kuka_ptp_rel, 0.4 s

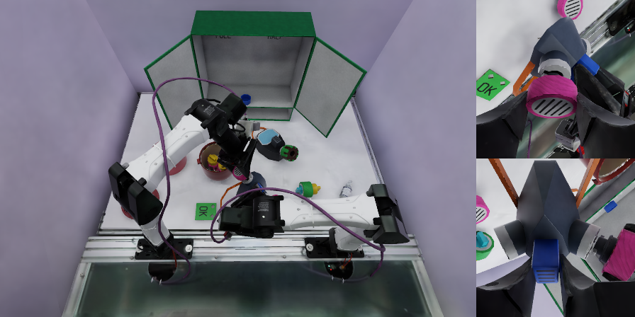R joints 86 92 75 -63 42 -48, 153 -24 178, 66 8 -74, 55 62 56, 24. L joints -41 100 103 -78 25 -14, 204 28 221, -10 -47 -88, -48 -75 46, 52. Camera -107 37 850, 49 0 -87, -1 -100 0

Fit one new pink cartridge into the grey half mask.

R: PTP_REL {A1 -0.20, A2 0.12, A3 0.15, A4 -0.13, A5 -0.12, A6 -0.10}
R: GRIP(0.0)
L: PTP_REL {A1 -0.23, A2 -0.05, A3 -0.94, A4 1.01, A5 -0.06, A6 -0.25}
L: GRIP(10.9)
